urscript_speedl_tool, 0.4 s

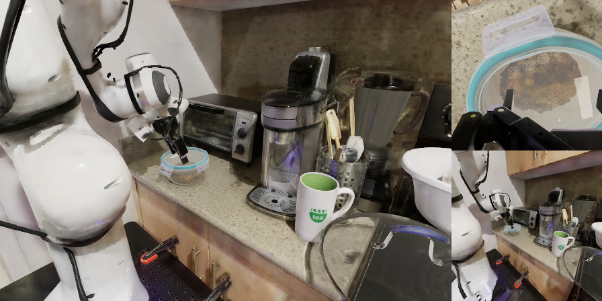R -160 354 752, 23 96 16, -54 -1 84, 87. Camera 432, 0 40 92, 100 0 0

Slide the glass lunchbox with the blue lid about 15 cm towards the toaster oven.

speedl(in_tool([0.037, 0.121, -0.008, 0.01, 0.00, 0.00]), a=5)
rq_move(0)
